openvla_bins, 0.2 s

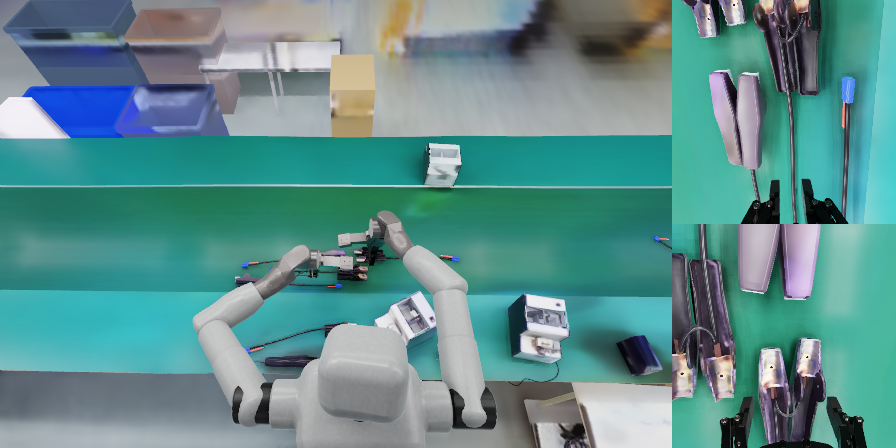R 135 118 1449, -8 42 90, -2 -91 42, 69. L -72 164 1370, 9 26 96, -5 96 -26, 20. Camera 1312, -3 -55 -84

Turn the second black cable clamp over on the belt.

128 128 129 128 128 128 107 129 128 126 127 129 128 73
